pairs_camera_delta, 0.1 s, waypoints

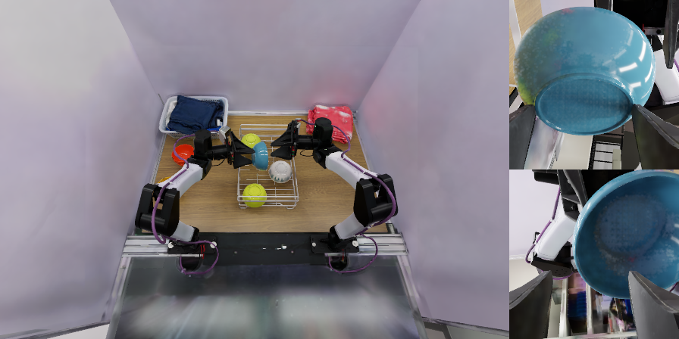R 74 -83 813, -99 -5 10, 5 55 83, 57. L -18 -56 842, 96 -16 24, 13 -51 -85, 72. Camera 952, 1 -49 -87

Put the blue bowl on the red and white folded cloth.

R: position x=-28 y=-10 z=-9 rotation rx=+2.6 ry=+0.6 rz=+2.4 grip=-1 | L: position x=-1 y=-2 z=-1 rotation rx=+0.7 ry=+0.7 rz=+0.2 grip=-41
